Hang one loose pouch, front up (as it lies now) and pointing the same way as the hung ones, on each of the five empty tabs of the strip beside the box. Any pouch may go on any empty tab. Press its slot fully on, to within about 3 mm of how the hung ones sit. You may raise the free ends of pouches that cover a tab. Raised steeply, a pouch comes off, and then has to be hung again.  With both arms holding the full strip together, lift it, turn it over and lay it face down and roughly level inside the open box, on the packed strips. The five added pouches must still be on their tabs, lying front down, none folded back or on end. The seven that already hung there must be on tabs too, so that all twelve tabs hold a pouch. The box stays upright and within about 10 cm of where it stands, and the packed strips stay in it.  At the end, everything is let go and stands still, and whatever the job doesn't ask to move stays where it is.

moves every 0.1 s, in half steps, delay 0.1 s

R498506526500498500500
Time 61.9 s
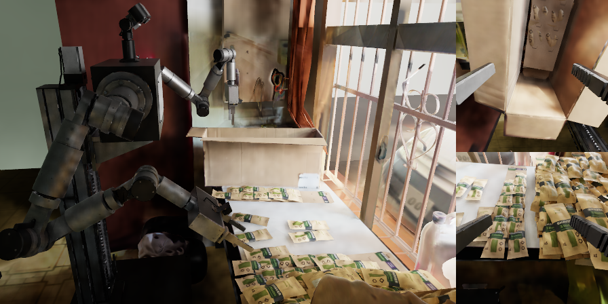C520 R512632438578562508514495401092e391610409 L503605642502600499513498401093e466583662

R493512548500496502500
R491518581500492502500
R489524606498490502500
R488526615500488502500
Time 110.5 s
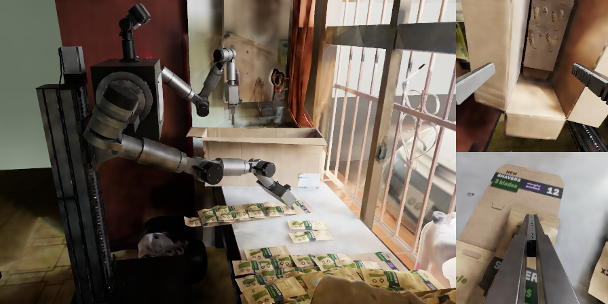C520 R566677558556576533551500414000e476598481 L503605643502600499513498401093e466583662

R489462494500500500540
R480452487500500500540
R474466484500500502540
R476474485500500500540
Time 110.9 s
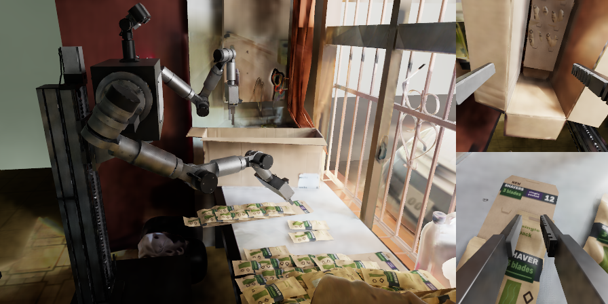C520 R563668557555577533551501414028e472603479 L503605643502600499513498401093e466583662

R487488490500500500531
R496500497500500500518
R500500500500500500505
hold
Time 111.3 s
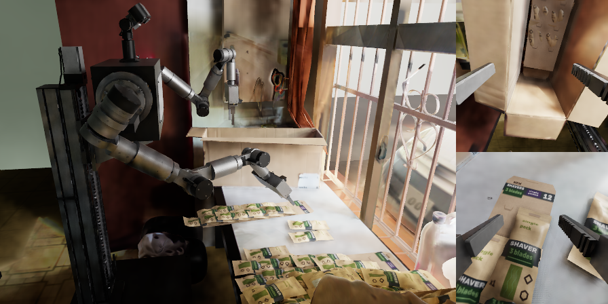C520 R561666555555577533551501414066e469607477 L503605643502600499513498401093e466583662

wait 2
R475500492500502500500
R451498487500504498500
R420500481500508498500
R395502473500510498500
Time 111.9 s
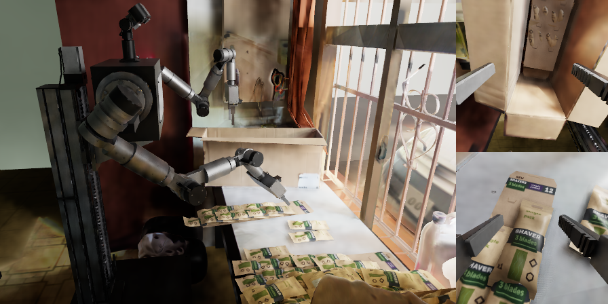C520 R553665553557576532549500413066e461611476 L503605643502600499513498401093e466583662

R385504472500510498500
R387502474503510496500
R387504472503510496500
R387502472500510498500
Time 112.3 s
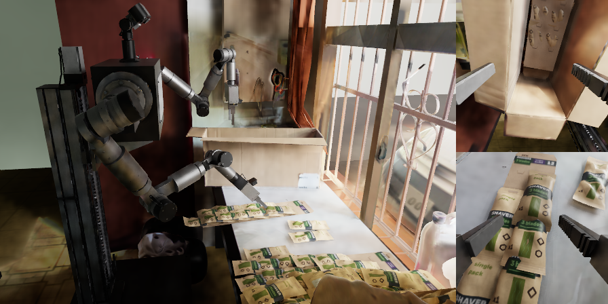C520 R530665547561574528542500409066e439620471 L503605643502600499513498401093e466583662

R387502472500510498500
R389502472500510498500
R385502472500508498500
R387502472501508496500e389482470
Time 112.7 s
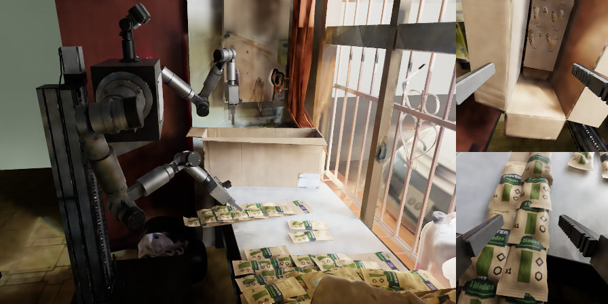C520 R505665542565572524535500406066e416621466 L503605643502600499513498401093e466583662

R387502472501510496500e391474471
R387502472500510498500
R389504472500508498500
R387508472500508498500
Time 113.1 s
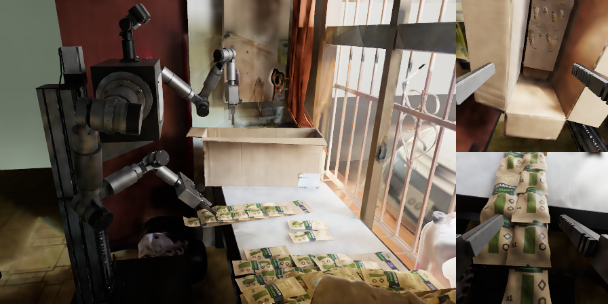C520 R481665535568570520527500404066e395617459 L503605643502600499513498401093e466583662

R414514478
R441522486
R473516492
R494504497
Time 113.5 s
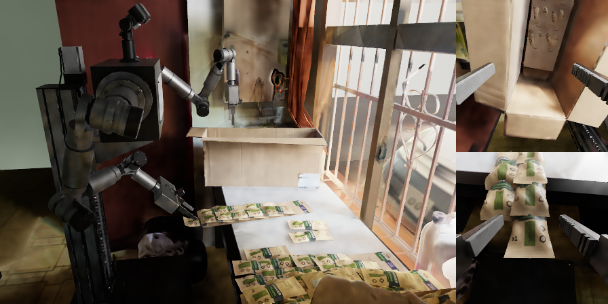C520 R465668531569570518525500403066e385613452 L503605643502600499513498401093e466583662

hold
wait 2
R508516503500502500495
R516534504500502500495
R516540504
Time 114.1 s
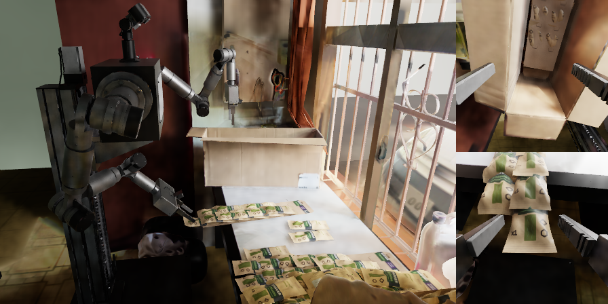C520 R465671531569570517524500403063e386613452 L503605643502600499513498401093e466583662

R514540502
R508528501
R504516501
R502508500500500500494
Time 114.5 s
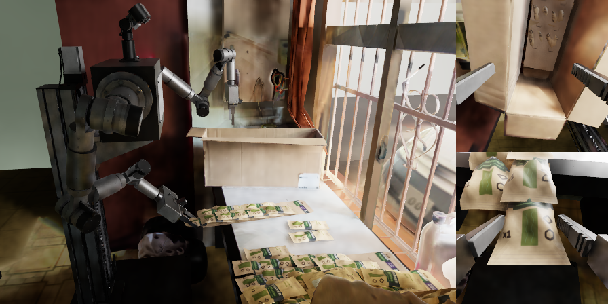C520 R467678532569570517524500403062e389615453 L503605643502600499513498401093e466583662

R500502500500500500494e492494503
R500500500500500500488e492494503
R498500500500500500488
R500500500500500500488
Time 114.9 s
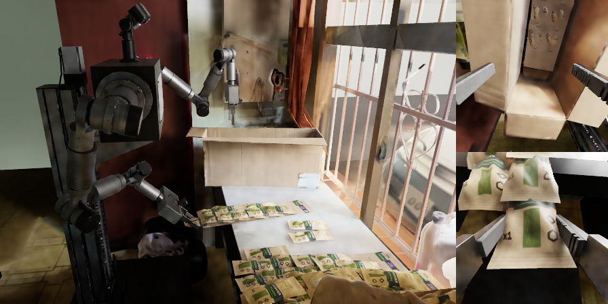C520 R468679532570570517524500403051e389615453 L503605643502600499513498401093e466583662

R500500500500500500488
R500500500500500500488
R500500500500500500494
R500500500500500500494
